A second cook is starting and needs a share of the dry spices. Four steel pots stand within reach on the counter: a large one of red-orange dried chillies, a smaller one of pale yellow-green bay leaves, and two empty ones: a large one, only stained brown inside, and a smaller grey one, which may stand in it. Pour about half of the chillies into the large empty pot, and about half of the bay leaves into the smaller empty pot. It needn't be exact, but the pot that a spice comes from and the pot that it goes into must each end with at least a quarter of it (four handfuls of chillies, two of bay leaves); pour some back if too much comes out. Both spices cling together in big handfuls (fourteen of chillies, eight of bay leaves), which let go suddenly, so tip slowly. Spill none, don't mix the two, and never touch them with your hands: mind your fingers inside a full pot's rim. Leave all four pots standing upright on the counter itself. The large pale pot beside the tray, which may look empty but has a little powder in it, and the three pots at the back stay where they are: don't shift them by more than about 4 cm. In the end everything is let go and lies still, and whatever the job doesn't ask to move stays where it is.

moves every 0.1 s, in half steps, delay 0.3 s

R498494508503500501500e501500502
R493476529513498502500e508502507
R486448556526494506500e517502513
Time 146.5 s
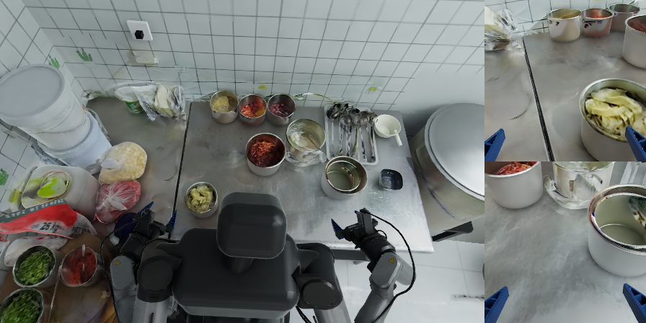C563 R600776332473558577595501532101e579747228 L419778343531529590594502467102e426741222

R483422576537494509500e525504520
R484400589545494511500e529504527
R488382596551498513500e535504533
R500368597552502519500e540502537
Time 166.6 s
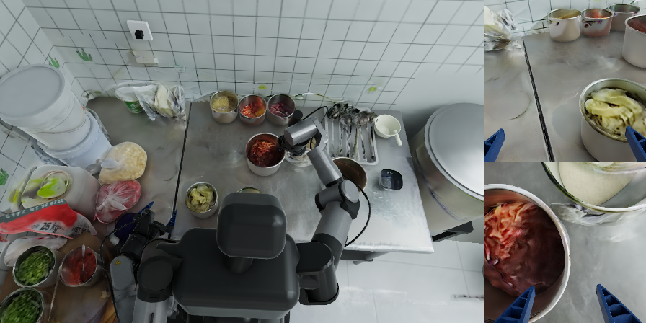C563 R549782408494597525592515463044e577724333 L419778343531529590594502467102e426741222

R498538508
R499528507
R500516504
R500506500
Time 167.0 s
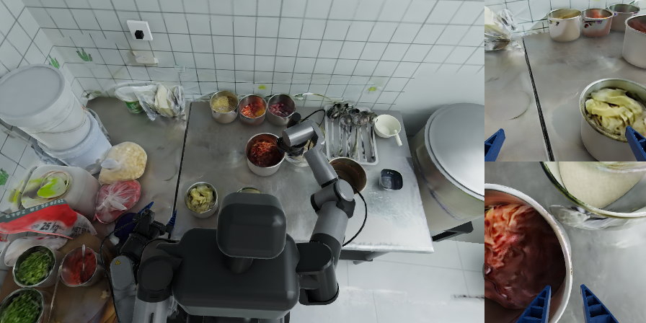C563 R549791410494597524592514463026e574726333 L419778343531529590594502467102e426741222

hold
hold
hold
hold
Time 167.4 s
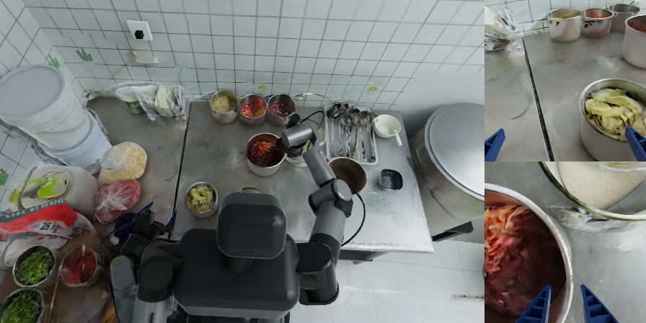C563 R549793411495597524592514463026e572727334 L419778343531529590594502467102e426741222

R502514503
R501528506
R499538507
R498540505
R498538505
R498538508
R499532507
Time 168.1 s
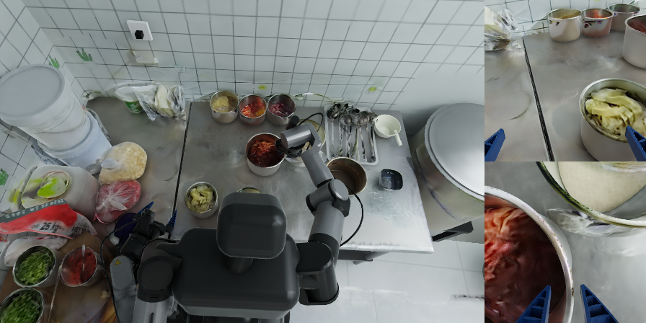C563 R549799412495597524592514463026e570728334 L419778343531529590594502467102e426741222

R498526505
R499514503
R500504500
R500500500502500499474
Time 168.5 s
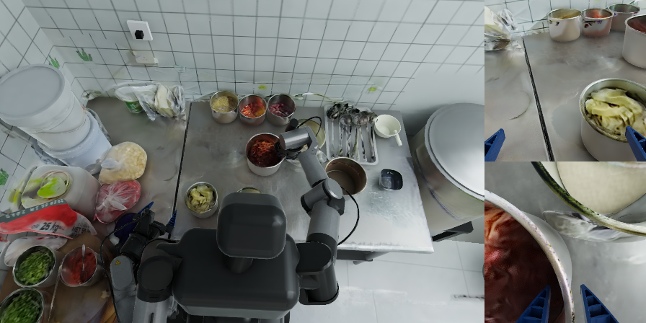C563 R549805414495597524592514463026e566729335 L419778343531529590594502467102e426741222

R500500500502500499474
R502502499500500500487
R500502500498500501495
hold
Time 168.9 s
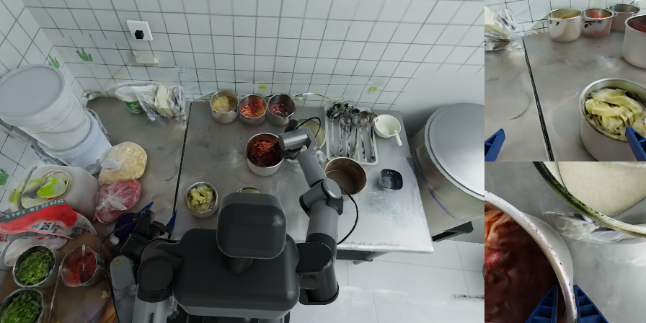C563 R549806414495597525592514463006e565729335 L419778343531529590594502467102e426741222

hold
hold
hold
hold
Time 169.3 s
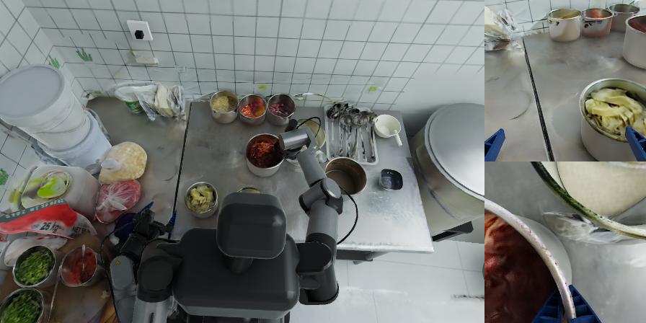C563 R549806414495597524592514463005e565729335 L419778343531529590594502467102e426741222

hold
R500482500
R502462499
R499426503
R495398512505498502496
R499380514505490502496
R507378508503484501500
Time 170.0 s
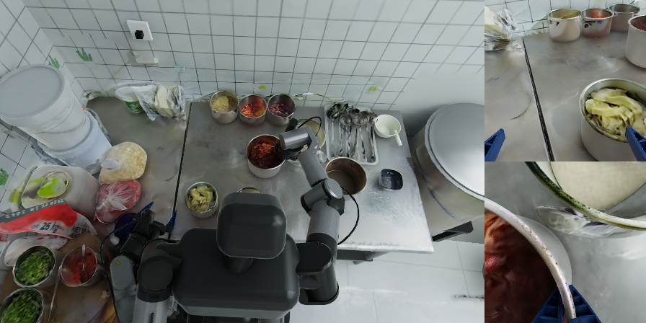C563 R550801412496598522592512462005e568727335 L419778343531529590594502467102e426741222

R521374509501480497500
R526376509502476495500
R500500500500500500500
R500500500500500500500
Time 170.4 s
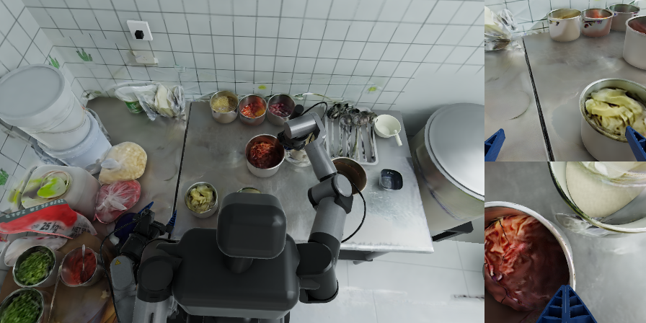C563 R551777413494597522595513472000e571720336 L419778343531529590594502467102e426741222

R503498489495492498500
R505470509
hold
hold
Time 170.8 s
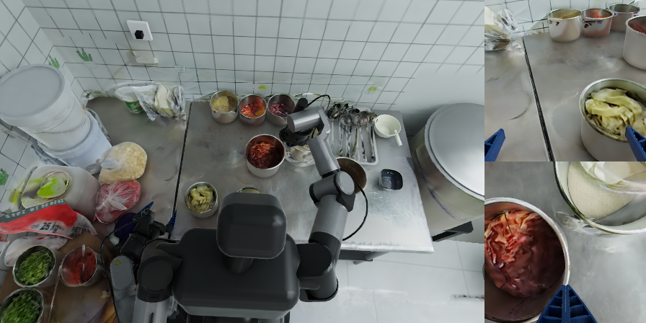C563 R552772413493597522596512477000e572716337 L419778343531529590594502467102e426741222

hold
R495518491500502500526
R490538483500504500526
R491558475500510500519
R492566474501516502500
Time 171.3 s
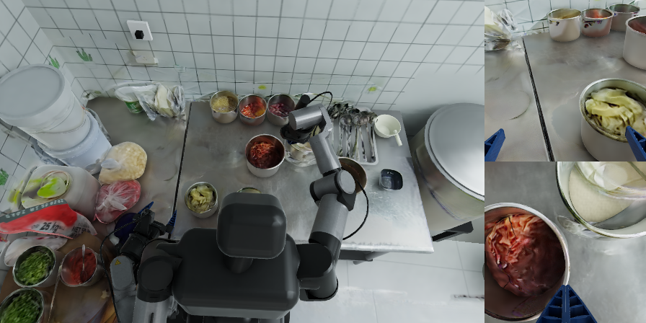C563 R551774412493597522596513475015e573717336 L419778343531529590594502467102e426741222

R491568480501516502500
R494564485501516502500
R493552492500508500500
R496542498
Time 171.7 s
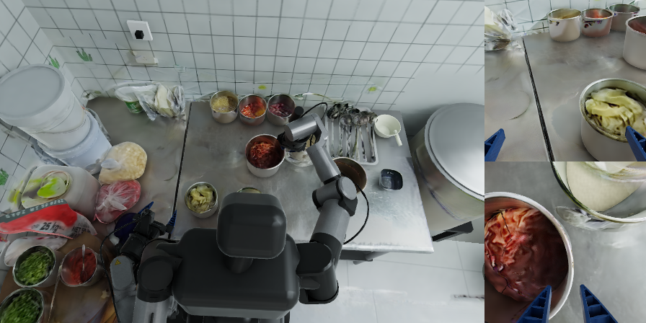C563 R550784409494597524593514466026e575723334 L419778343531529590594502467102e426741222

R498522501
R499508498
hold
hold
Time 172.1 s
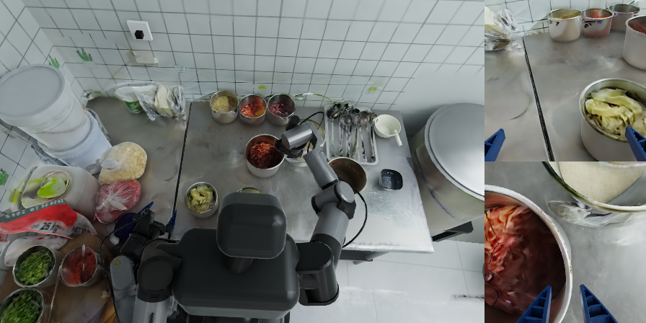C563 R549792408495597524592514463026e575727332 L419778343531529590594502467102e426741222

R499516503
R497530506
R498540505
R498542508
R499542507
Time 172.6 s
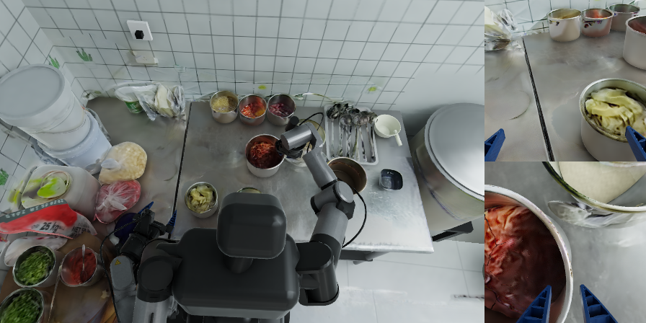C563 R548795409495597524592514463026e574728332 L419778343531529590594502467102e426741222

R497540506
R498534505
R498530505
R500516504
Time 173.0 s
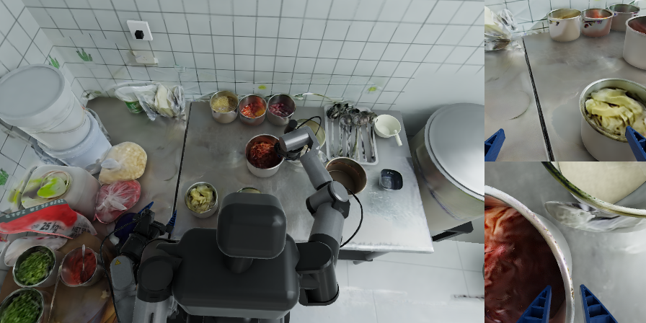C563 R548803411495597524592514463026e570730333 L419778343531529590594502467102e426741222

R498504501
R501498502502500499475
R500500500502500499475
R502500499500500500487
